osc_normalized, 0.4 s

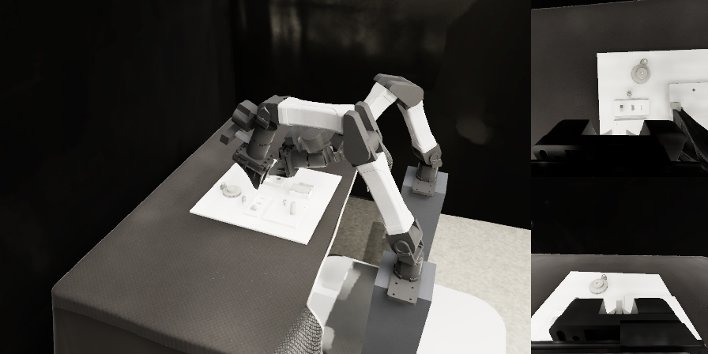R 468 28 72, 96 1 -27, 2 -100 2, 9. L 450 175 122, 35 -2 -94, -5 -100 1, 26. Camera 22 1153 819, 33 -78 -53, -92 -39 0

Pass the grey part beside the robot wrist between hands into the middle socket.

[-0.158, 0.204, 0.008, -0.008, 0.002, 0.003, 1.00, 0.003, -0.271, 0.000, 0.002, -0.087, 0.007, 0.28]
